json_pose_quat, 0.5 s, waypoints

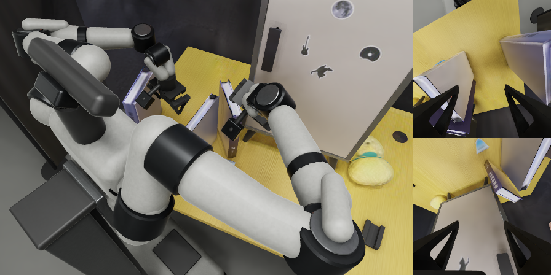R 386 -99 399, 48 15 -87, -2 99 15, 89. L 301 178 269, 0 1 -100, 2 100 1, 89. Camera -106 -365 1064, 41 38 -83, 69 -73 1
{"right": {"position": [0.386, -0.099, 0.399], "rotation": [0.246, 0.009, 0.966, 0.077], "gripper": 0.089}, "left": {"position": [0.301, 0.178, 0.269], "rotation": [0.002, 0.012, 1.000, 0.004], "gripper": 0.089}}

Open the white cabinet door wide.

{"right": {"position": [0.392, -0.086, 0.511], "rotation": [0.491, -0.090, 0.860, 0.101]}}
